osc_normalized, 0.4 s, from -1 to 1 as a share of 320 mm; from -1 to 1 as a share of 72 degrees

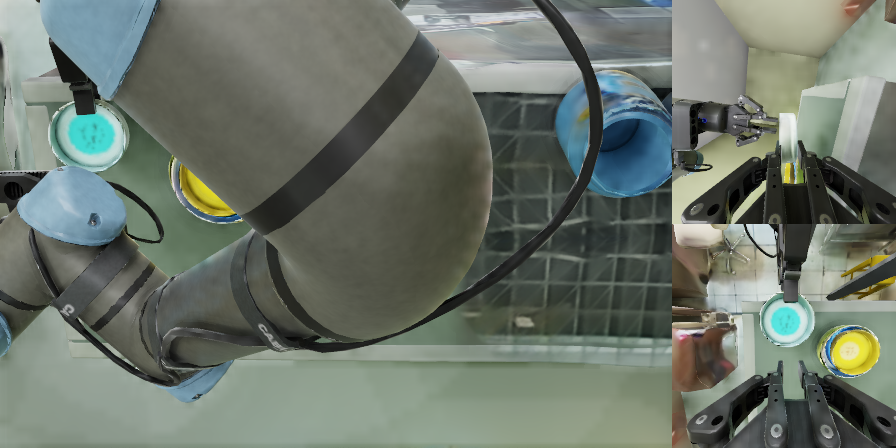R -697 -148 -25, 0 0 -100, 71 -70 0, 26. L -620 -67 -63, -70 -71 0, -11 11 -99, 26. Camera -188 -180 852, -34 -20 -92, 67 -74 -9

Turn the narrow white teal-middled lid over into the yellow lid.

[0.000, 0.000, 0.000, 0.000, 0.000, 0.000, 0.40, 0.002, 0.002, 0.001, -0.020, -0.021, -0.005, 1.00]
